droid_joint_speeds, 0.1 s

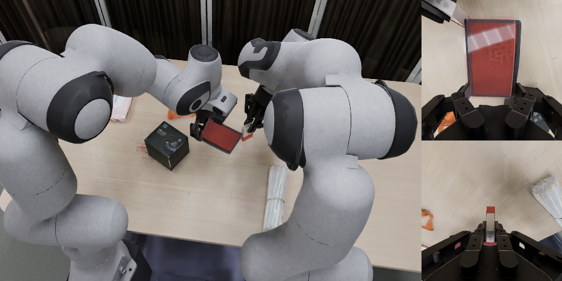R joints 3 10 7 -130 24 124 -3, 451 -95 136, -28 31 -91, -74 -67 0, 14. L joints 6 6 -32 -142 6 147 34, 430 40 113, 1 1 -100, -94 34 0, 76. Camera -225 -111 1106, 52 11 -85, 19 -98 -1

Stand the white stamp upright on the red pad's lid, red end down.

[0.10, -0.18, 0.09, -0.04, 0.05, -0.07, 0.19, 1.00, 0.16, -0.28, 0.04, -0.16, -0.34, -0.08, 0.50, 0.57]
